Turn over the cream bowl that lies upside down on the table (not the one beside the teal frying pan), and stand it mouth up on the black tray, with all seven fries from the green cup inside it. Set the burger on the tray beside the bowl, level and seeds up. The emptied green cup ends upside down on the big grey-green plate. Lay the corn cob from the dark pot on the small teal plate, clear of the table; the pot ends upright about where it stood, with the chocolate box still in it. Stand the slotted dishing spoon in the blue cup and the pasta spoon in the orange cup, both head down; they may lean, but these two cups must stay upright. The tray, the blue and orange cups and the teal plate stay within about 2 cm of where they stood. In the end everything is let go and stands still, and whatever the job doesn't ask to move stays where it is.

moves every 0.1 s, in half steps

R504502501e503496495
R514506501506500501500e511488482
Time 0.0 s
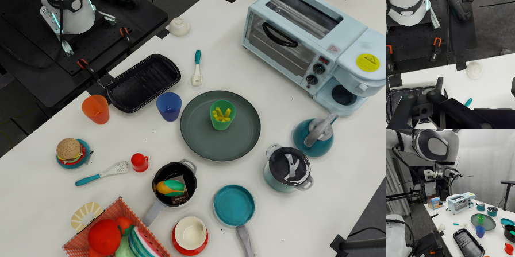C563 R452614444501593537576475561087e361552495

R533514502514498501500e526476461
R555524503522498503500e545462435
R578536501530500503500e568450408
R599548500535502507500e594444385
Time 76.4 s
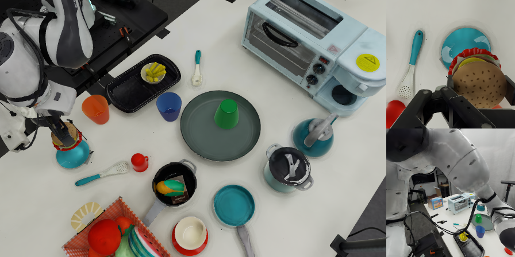C563 R414688340498600500436499577064e416553435

R554452573501474494490
R549466568501478496490
R546472563499478496490
R545476561499480496490
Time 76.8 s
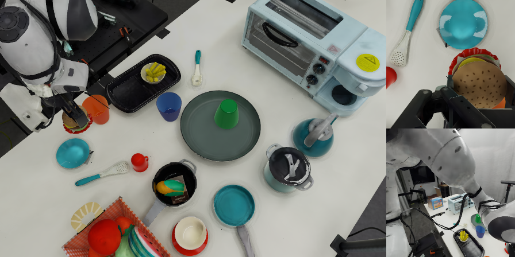C563 R422683350499600501426498568064e407547444

R547476559497480495490
R548478557497480495490
R550480556497482495490
R552484554497482495490
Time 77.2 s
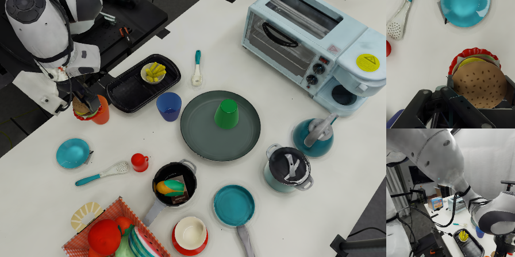C563 R428680361499600502419498559064e399544450

R552486554497482495490
R552490554497480497490
R553492552497480497490
R553496552497480497490
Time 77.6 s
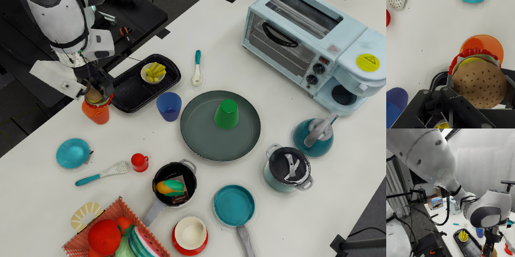C563 R435680371499600502413498550064e394543453

R551500550495480495490
R551506550495480495490
R552510548495480495490
R551516546495478495490
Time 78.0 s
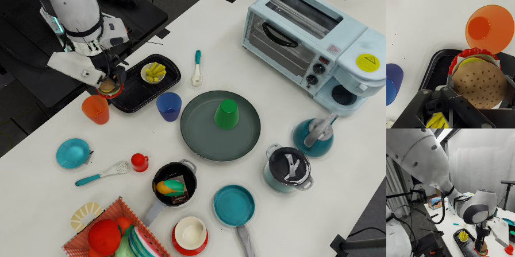C563 R441681379499600503409498542064e391543455

R551520542495476497490
R548530539493474496490
R545536534493472496490
R537550526495472497490
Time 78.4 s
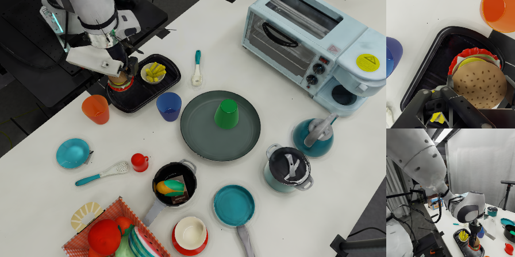C563 R448685389499600502404499529064e393543456

R531560516495474497490
R522570501495482497490
R513574491496490499490
R506572483496494501490
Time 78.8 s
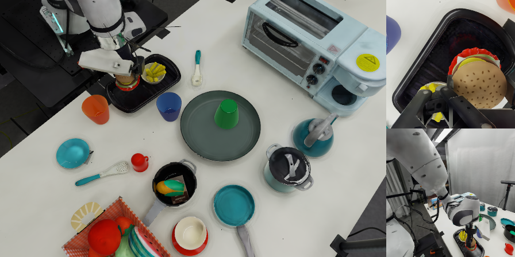C563 R451693393501600503402500522064e400543454

R502568476493496502490
R504560474493496502490
R504554476493496502490
R506546475494496500490
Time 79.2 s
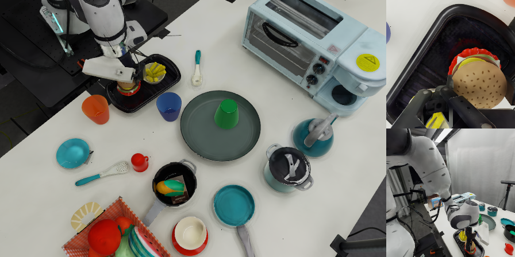C563 R450700394500600503402500522064e409545452

R507540473492496500490
R505528470492498500490
R502520467494498500490
R502514467494498500490
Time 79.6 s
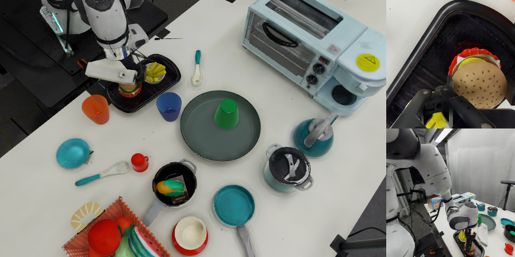C563 R450704395500600503402499521064e415547451

R504510466494498499490
R504508468494498499490
R503508470494498499490
R502508474496498501516
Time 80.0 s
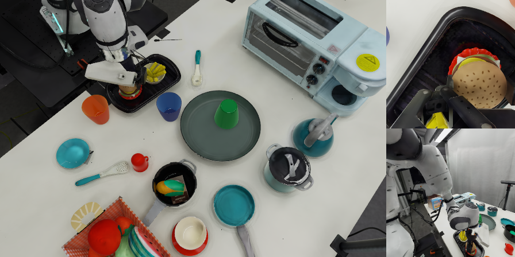C563 R451704392501600501402501521064e416547450

R500508484496498501516
R502506490498500501516
R500502498500500500510
hold
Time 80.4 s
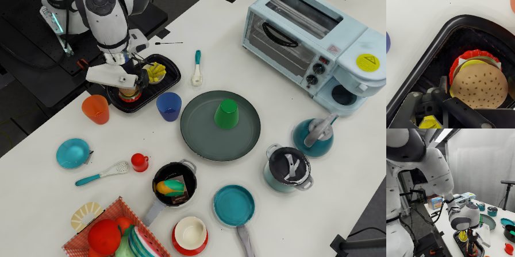C563 R451706390500600500402500520079e418548449

hold
R500496502
R501496504
R501496504
R501496504
R501496504
R501496504
R501476504
R501454504
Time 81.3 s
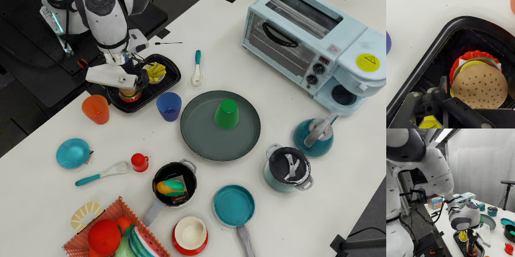C563 R451705390500600499402500520079e417548450

R499422506
R499398512
R500380518502504499480
R501374523503504497480
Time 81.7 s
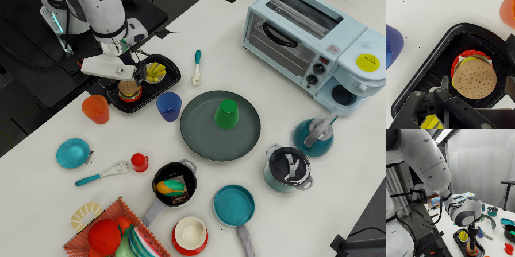C563 R451694388499600499402499518076e405544452

R497406520503504497484
R492444517502504499493
R488478514
R488500514
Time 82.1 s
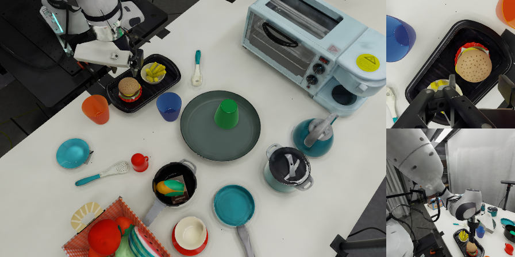C563 R452682389503600500402503519059e389542457

R489508512500504506500
R489508510500504506500
R492504508
R497502505
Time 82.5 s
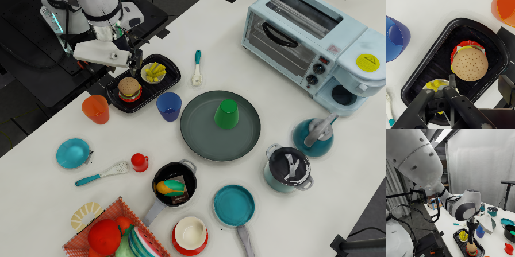C563 R451683391500600500402500520059e389542457

hold
hold
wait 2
R503496495e502500499
R506492477498506501500e511500497
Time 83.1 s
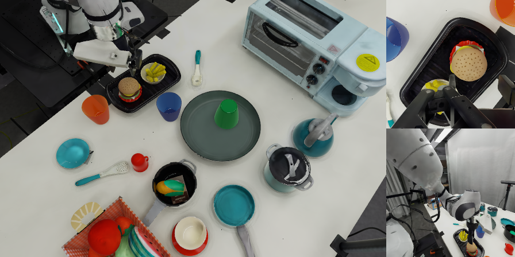C563 R450683391500600500402500521059e389542457

R508482451495514503500e525500492
R512472418495522505500e545502486
R514466386492532508500e567504478
R517464358491540510500e593508467
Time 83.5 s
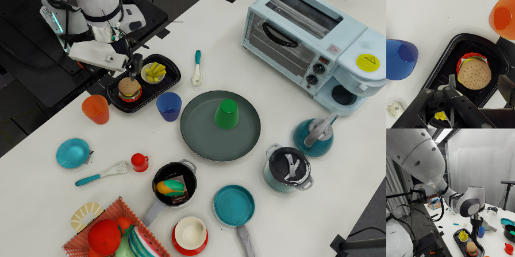C563 R452677381499600497405501532059e392543456

R525464341491546512500e614514456
R536466330491550512500e629524444
R548472324491554510500e639534431
R558478323492556508500e642546420
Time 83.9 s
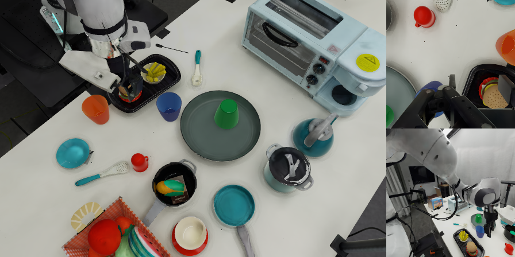C563 R456669359495600492416501555059e404544451

R568486325492556506500e642560412
R575496329495554505500e639572405
R584508337497554503500e630586398
R591520348500552500500e622598392
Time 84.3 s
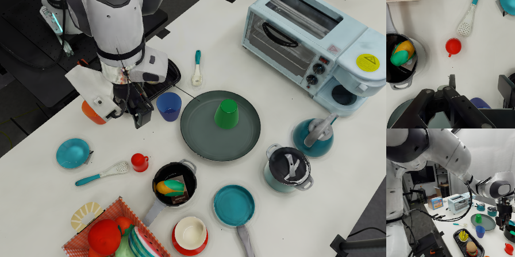C563 R466664338492599490435502576059e419551441

R597534359501550496500e610608389
R598544372504546493500e595616390
R594554385506544491500e582620393
R590558397509540490500e567622395
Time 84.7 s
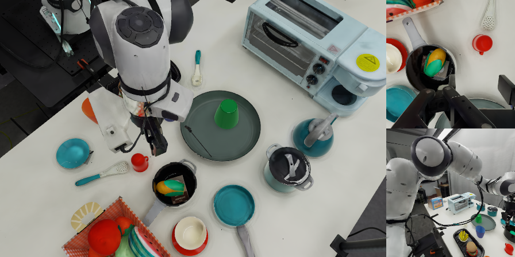C563 R477666324492599492453504588059e430562431

R584560410509536490500e553622402
R577562422509532488500e543618410
R570558435509528488500e532610421
R559554445509522488500e523598432
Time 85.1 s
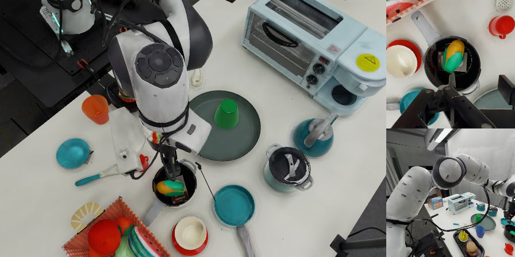C563 R487671315496600496469502595059e436574421

R548546456509518490500e516584442
R535538466506512491500e509568455
R525530473504506493500e506550467
R517524480503504495500
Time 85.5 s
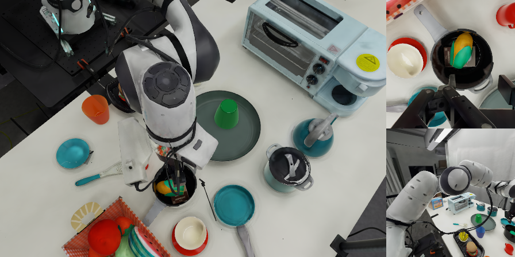C563 R492675311498600499477501597059e438582416

R514520485503502495500
R512520486503500495500
R511520488503500495500
R507520489
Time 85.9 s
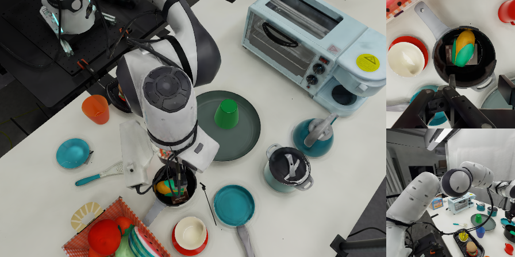C563 R493676310499600500478500598059e438584414

R504516493
R503508495
hold
R502496500
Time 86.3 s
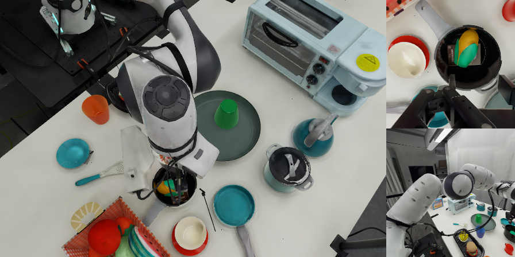C563 R493678309500600500478500598059e438586413

R500494502
R497496503
R497498503
R497498503
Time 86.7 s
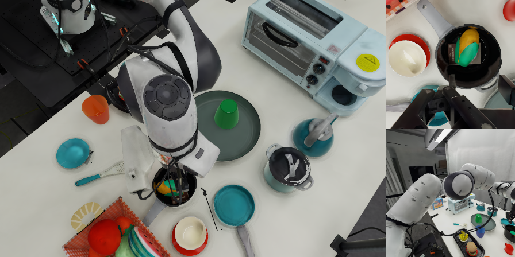C563 R493678309500600500477500597059e438586413

R497498503
R497498503
R497498503
R497498503
R497498503
R497500503
R497498503
R497498503
R497498503
R497498503
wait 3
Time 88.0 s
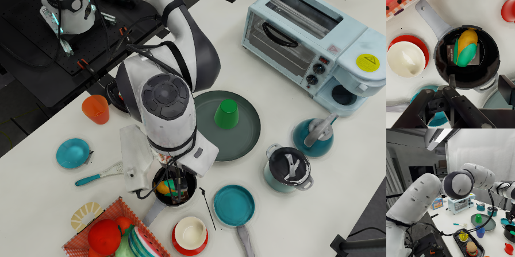C563 R493677309500600501477499597059e438585413

hold
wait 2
R495510497500516500500
R485518494500532500500
R474530489498548500500
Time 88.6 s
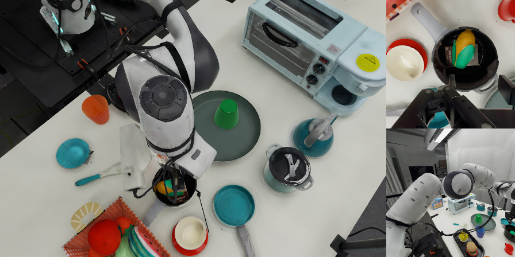C563 R492678310500600502485498599059e438585413

R467540484498556500500
R475554484496548501500
R485564484496538501500
R498572485494524500500
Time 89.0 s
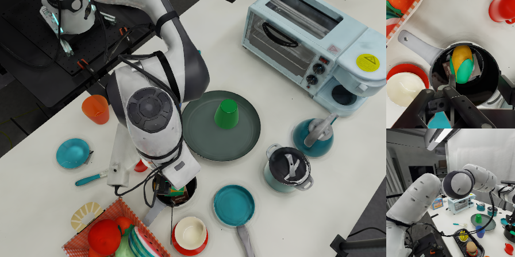C563 R487683310500600503504497600059e438585413

R504574483494514500500
R507566481494510500500
R509558482494508500500
R511548482494506500500
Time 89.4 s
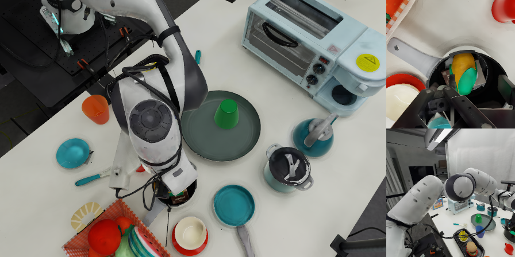C563 R486693310500600503508497600059e439588412

R511542482492506500500
R513536483492504500500
R513532483494504500500
R512532484494504500500
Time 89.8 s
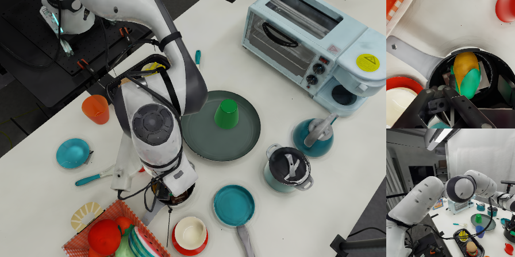C563 R486696310500600503509497600059e439590411

R511532482494504500500
R511534482494504499500
R511530482494504499500
R513524483494504499500
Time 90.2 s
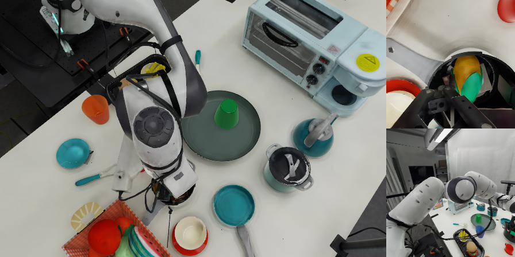C563 R486699310500600503509497600059e440591411

R513518483494504499500
R513516483494504499500
R513514483494504499500
R513514483494504499500
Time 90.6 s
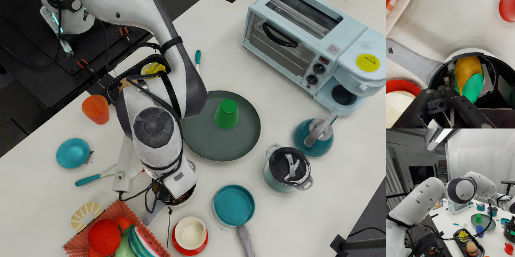C563 R486699309500600502509498600059e440592411

R510514486
R509510488
R506506491
R506500493500500500460
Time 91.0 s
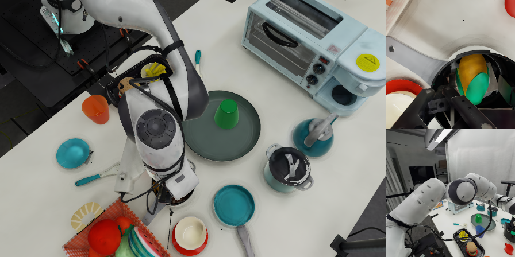C563 R488701308500600500510500599057e441593410

R503498497500500500460
R500496498500500500460
R496498501502500500460
R496498501502500500460
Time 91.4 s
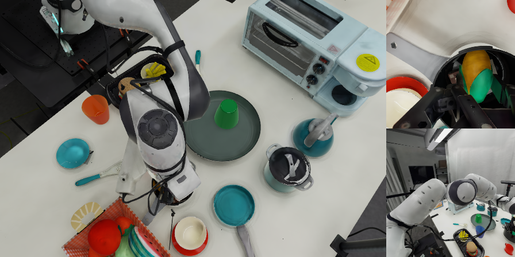C563 R488701308501600500510500599042e441594410

R495500503502500500460
R495500503502500500460
R495500503
R495498503
R495498503
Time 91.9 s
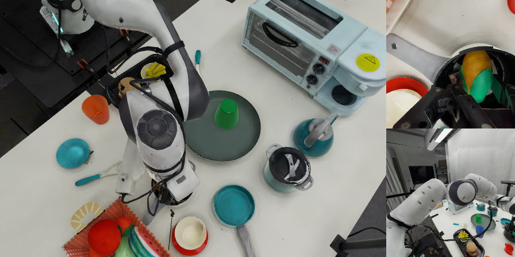C563 R488701307501600500511500599042e441594410

R497498503
R497498503
hold
hold
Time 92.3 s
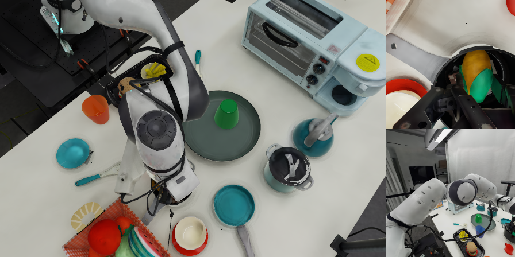C563 R488701308500600500511500599042e440594410

hold
R500472500
R500446500
R500402500
R499366504
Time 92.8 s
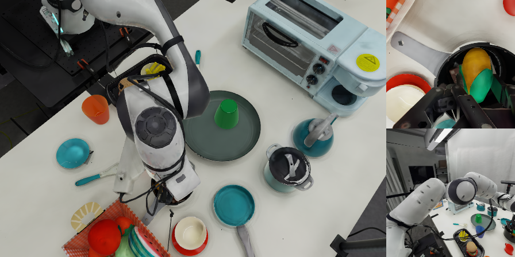C563 R488694307501600501511499599042e440592411

R481368512500510502490
R464384520500520502490
R443428529499530504490
R428468540499536506490
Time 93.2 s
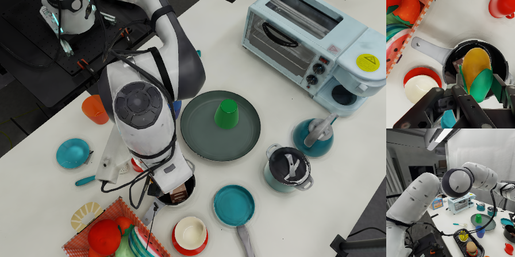C563 R484678307502600501520499598041e437583414

R420494548500536506490
R420504550499534504490
R422506547495530503490
R425506545496528501490
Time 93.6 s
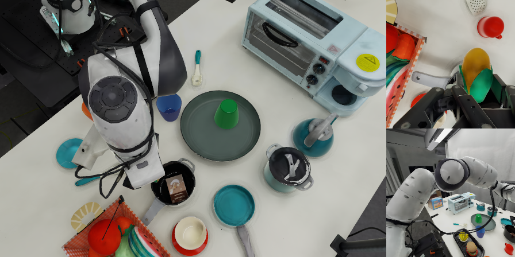C563 R474678310500600502534498594041e435577417

R426504548494528500490
R426504548494526499490
R428506548494526499490
R428506548494524499490
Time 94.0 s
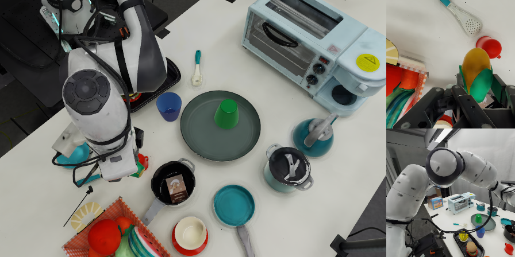C563 R463679314499600502546498589041e432571420

R431508547494524499490
R431510547494524499490
R433510547494524499490
R433512545494524499490
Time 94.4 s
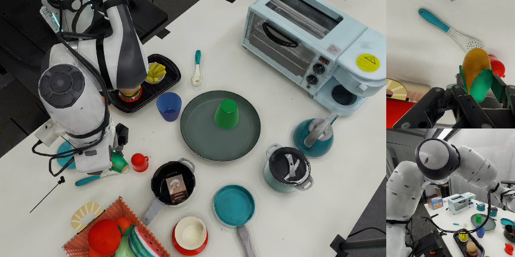C563 R451682319499600502557499582041e428566424

R435512546494522499490
R435512546495522497490
R435514546495524497490
R436514544495524497490
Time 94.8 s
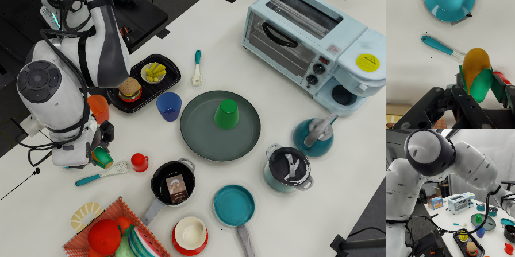C563 R440684323499600503566498575041e425562426

R437516544494524499490
R438516542494524499490
R438518542492524498490
R438518542492526498490
